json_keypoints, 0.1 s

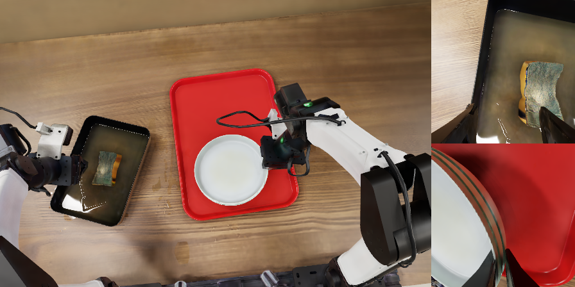R 278 -127 60, -11 33 -94, -5 -94 -33, 10. L 322 342 90, 39 -17 -91, -19 -98 10, 56. Camera 66 12 861, 33 -2 -94, -10 -99 -1
{"right": {"points": [291.7, -166.5, 172.2, 278.7, -112.5, 64.8, 277.2, -140.8, 54.9]}, "left": {"points": [276.2, 362.4, 198.9, 315.2, 305.0, 93.9, 329.7, 379.3, 86.2]}}

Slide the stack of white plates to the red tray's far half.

{"right": {"points": [355.4, -160.0, 180.5, 352.5, -105.3, 73.0, 350.4, -128.0, 64.3]}, "left": {"points": [314.6, 410.9, 199.5, 344.2, 347.3, 96.7, 366.8, 407.8, 86.6]}}
